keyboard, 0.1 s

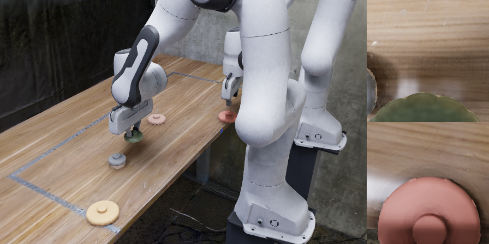R 195 658 1339, 0 100 0, 39 0 92, 76. L -175 651 1072, 0 100 -2, 49 2 87, 21. Camera 757, 0 50 87, 100 0 0

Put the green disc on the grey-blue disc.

R> z2 L> a2 s6 x4
